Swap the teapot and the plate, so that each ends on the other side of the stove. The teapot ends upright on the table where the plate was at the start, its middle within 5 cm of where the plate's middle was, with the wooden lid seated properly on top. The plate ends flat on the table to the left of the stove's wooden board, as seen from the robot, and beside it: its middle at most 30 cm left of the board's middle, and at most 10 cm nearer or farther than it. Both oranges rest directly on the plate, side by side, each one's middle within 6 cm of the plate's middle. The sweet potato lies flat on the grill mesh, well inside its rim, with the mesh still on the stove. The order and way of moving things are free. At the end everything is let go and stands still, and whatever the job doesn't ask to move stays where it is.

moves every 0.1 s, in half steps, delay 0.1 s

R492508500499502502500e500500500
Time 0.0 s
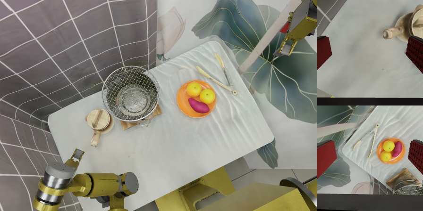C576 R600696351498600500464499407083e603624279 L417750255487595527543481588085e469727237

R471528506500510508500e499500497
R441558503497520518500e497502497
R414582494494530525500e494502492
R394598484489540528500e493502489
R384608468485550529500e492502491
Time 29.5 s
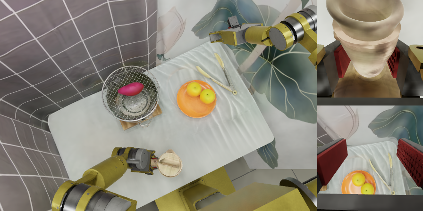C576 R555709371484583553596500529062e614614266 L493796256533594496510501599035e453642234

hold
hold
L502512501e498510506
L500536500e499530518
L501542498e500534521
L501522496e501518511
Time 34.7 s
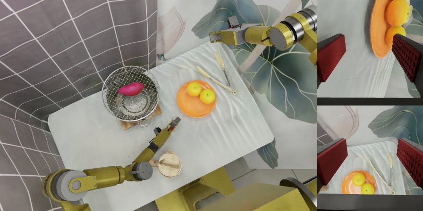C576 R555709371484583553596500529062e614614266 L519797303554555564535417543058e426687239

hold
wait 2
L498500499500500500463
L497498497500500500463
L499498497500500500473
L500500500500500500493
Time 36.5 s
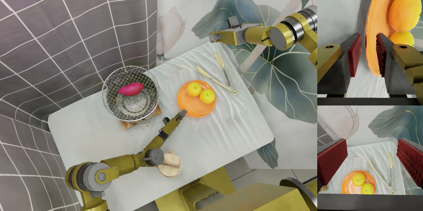C576 R555709371484583553596500529062e614614266 L530806317553555564535416543019e439696244

L504502501
hold
hold
hold
L500500500500500500481
L500500500500500500481
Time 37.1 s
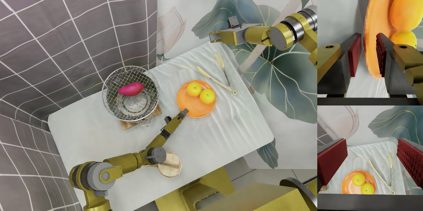C576 R555709371484583553596500529062e614614266 L531807318553555564535417543014e441698245

L500500500500500500490
hold
L500488500e479508494
L500478500503500499500e473504492
L499474502
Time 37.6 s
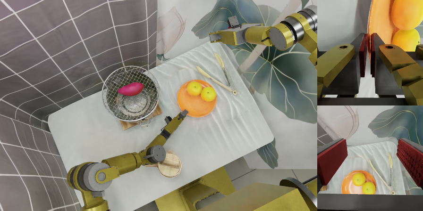C576 R555709371484583553596500529062e614614266 L531806318553555564536417542004e439698244

L500474500
L499472502
L499480502
L499492502e490500497
Le490508497
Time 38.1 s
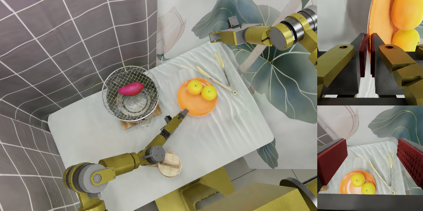C576 R555709371484583553596500529062e614614266 L531801318554555564535416542004e437694244

hold
hold
hold
L497488503e496492499
L490460512499494496496e496468501
L481426521500486494496e497440501
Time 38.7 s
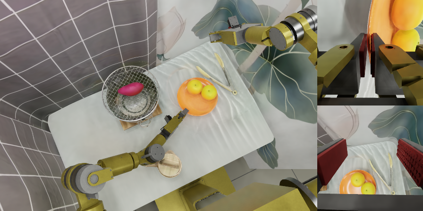C576 R555709371484583553596500529062e614614266 L531799318554554565533416543004e436692243

L473396525501480496496e497410497
L465380518499478496496e499390489
L458374508499478497496e502378480
L451376497500476500496e507374471
L448388484501478503496e511380464
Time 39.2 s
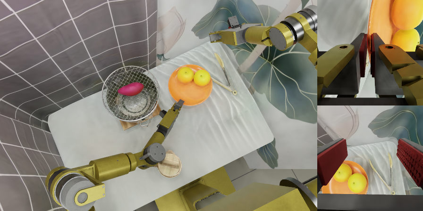C576 R555709371484583553596500529062e614614266 L522770322542553573521416550004e436667240

L444404477502480507496e513392458
L448422473502482507496e513408458
L459442477501486504496e511432464
L475466486501492504496e507460477
L490486497e503486490
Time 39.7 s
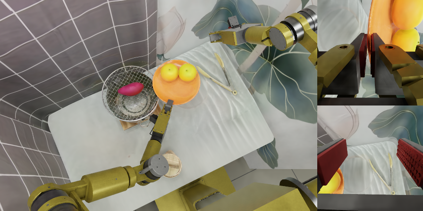C576 R555709371484583553596500529062e614614266 L509750316527555579516416552004e439643231

hold
hold
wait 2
L491498503501496498496e496502501
L462496509501484496496e490506499
L426494517500468494496e484510499
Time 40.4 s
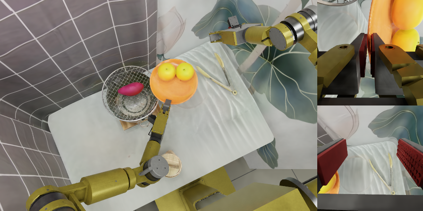C576 R555709371484583553596500529062e614614266 L506748316523554581514416552004e439642230

L393496515500456494496e479514500
L365498504500446494496e475518501
L347500486500440494496e471520499
L335502466499436496496e471522499
L337506443496438499496e471522499
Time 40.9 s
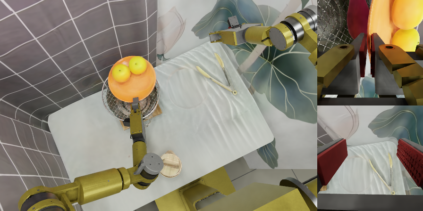C576 R555709371484583553596500529062e614614266 L470746316484553583483415551004e432646230

L350504429495442503496e471522497
L369502422497446503496e475522501
L396500424496456505496e479520500
L425498437496468505496e484514497
L457500462497482501496e490506497
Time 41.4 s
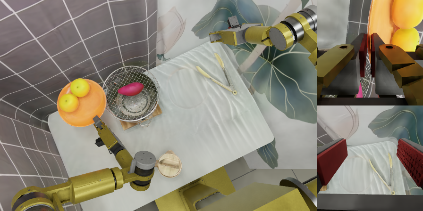C576 R555709371484583553596500529062e614614266 L434747297445554563463416540004e426651229

L487502488e494502498
hold
hold
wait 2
L496516501500498500496e504510508
L487560500498494499496e511538524
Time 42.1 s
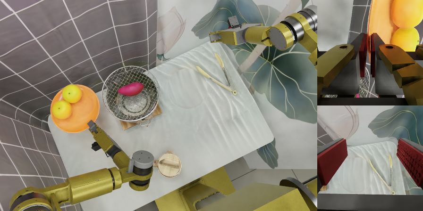C576 R555709371484583553596500529062e614614266 L430748294441555560461416538004e425653230

L480612496496490499496e522572544
L479650487496488499496e532600554
L481670480497492501496e542616553
L485670474e547622544
L494648471499500502496e547612529
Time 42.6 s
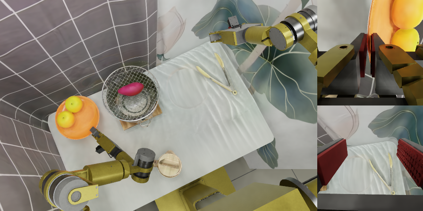C576 R555709371484583553596500529062e614614266 L424782292437556554457417535004e432674240

L504614474499502502496e540592519
L507570483499504502496e527556508
L503528490e511522504
L501504498
hold
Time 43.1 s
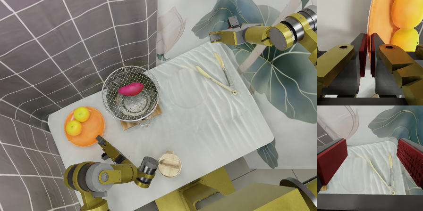C576 R555709371484583553596500529062e614614266 L425804287437556555458417537004e439692244

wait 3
L500512500e498506499
L500532500499500497496e499520497
L500532500e497518497
L501516498e498510499
hold
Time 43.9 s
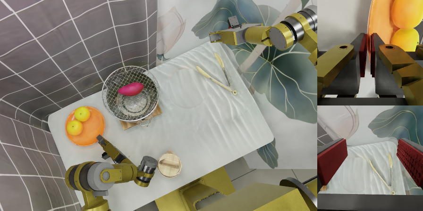C576 R555709371484583553596500529062e614614266 L425808288438556555457417536004e439695244

hold
hold
hold
L503496497498500499540
L508492494498500499540
L511486491500500500540e475510492
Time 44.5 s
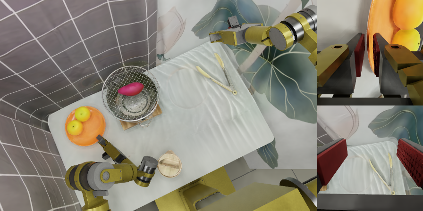C576 R555709371484583553596500529062e614614266 L425807287437556554457417536020e439695244

L514484488500500500528e470514489
L517484484501500498514
L517482486501500498507
L508490494
L508488494e480512492
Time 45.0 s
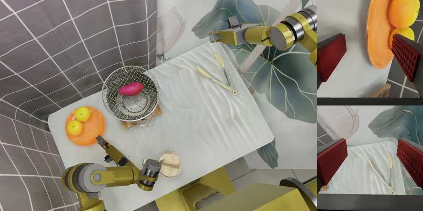C576 R555709371484583553596500529062e614614266 L429804284438557554457418537057e436696243

L512482489e478512491
L514480490
L514480488
L513480491
L508490496
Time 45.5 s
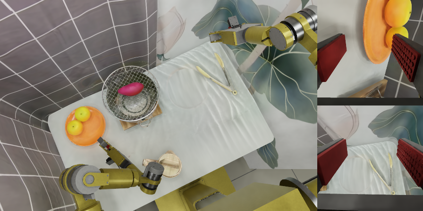C576 R555709371484583553596500529062e614614266 L432799281438557554457418537057e434696242

hold
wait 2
L499500504e500498500
L499502518503504497500e496490499
L495506536504508493500e490480497
L490504551505510491500e487470496
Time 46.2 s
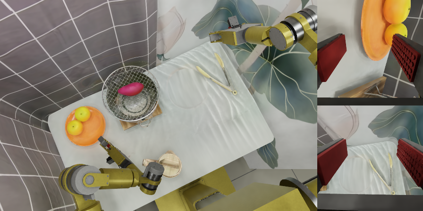C576 R555709371484583553596500529062e614614266 L433798283440557556456418537057e434693243

L489500564507512492500e487464494
L488498572507516490500e485458493
L486494573507518490500e482452490
L482488572505520489500e481448486
L481486567503522490500e480442483
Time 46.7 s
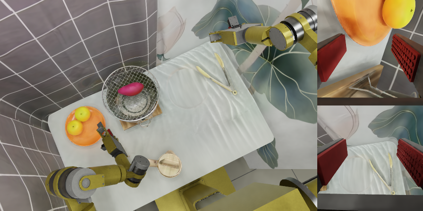C576 R555709371484583553596500529062e614614266 L431799301457560568453421540057e430682240

L477480560500522492500e483442482
L476480549498522493500e484440478
L474478538495522494500e484444476
L472480523494520494500e485446474
L469480511491518495500e489450476
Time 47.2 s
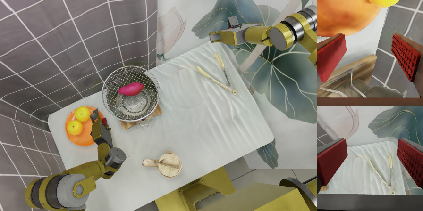C576 R555709371484583553596500529062e614614266 L426796314478564573456426552057e425667235

L470482501490516499500e491456476
L472484496492512500500e492464479
L475488492492510500500e495470482
L480492492494506500500e496478486
L487494494496502499500e499486491
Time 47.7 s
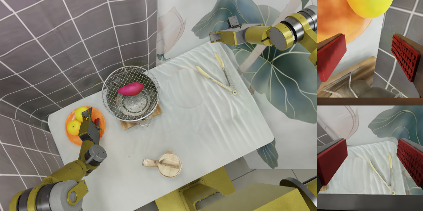C576 R555709371484583553596500529062e614614266 L420792313489571569462432563057e423657230

L496496499e499494496
hold
hold
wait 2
L499502502e498502499
L500504506500498494500e500502500
